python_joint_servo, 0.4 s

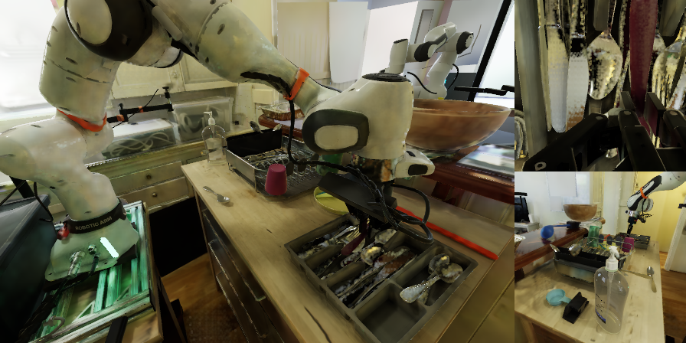R joints -33 37 -6 -92 13 135 -51, 581 -429 66, 14 1 -99, -7 100 0, 15. Camera 181 -646 425, 42 80 -44, 87 -49 -6
arm.servo_j([-0.568, 0.641, -0.108, -1.603, 0.232, 2.353, -0.883])
arm.gripper.move(0.015)

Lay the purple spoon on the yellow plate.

arm.servo_j([-0.458, 0.627, -0.150, -1.523, 0.188, 2.237, -0.587])
arm.gripper.move(0.000)
